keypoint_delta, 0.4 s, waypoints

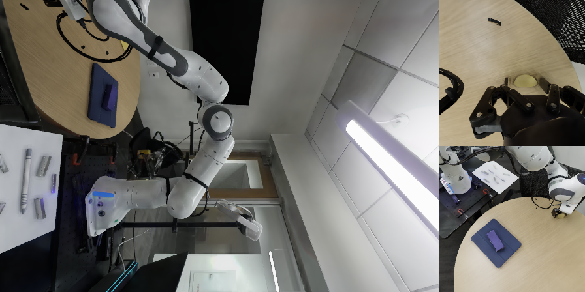R -329 519 -552, 0 100 1, 93 1 -38, 78. Camera 499, -96 -3 -27, 3 -100 0

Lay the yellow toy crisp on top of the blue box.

R499499500557501476444500523
